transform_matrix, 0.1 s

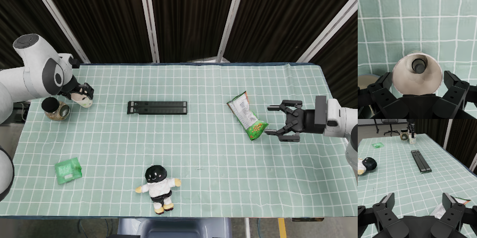R 505 -317 182, 21 85 -47, 97 -24 0, 80. L 635 416 69, -2 -1 -100, 1 -100 1, 85. Camera 239 -25 839, 37 2 -93, 3 -100 -1
right matrix: 0.119 0.970 0.214 0.505 0.458 -0.245 0.855 -0.317 0.881 -0.004 -0.473 0.182; gripper: 0.080
left matrix: 1.000 0.015 -0.019 0.635 0.014 -1.000 -0.009 0.416 -0.019 0.009 -1.000 0.069; gripper: 0.085

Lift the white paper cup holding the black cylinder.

right matrix: 0.116 0.970 0.215 0.505 0.459 -0.244 0.854 -0.317 0.881 -0.001 -0.473 0.182
left matrix: 1.000 0.014 -0.002 0.646 0.014 -1.000 0.000 0.418 -0.002 0.000 -1.000 0.059; gripper: 0.079
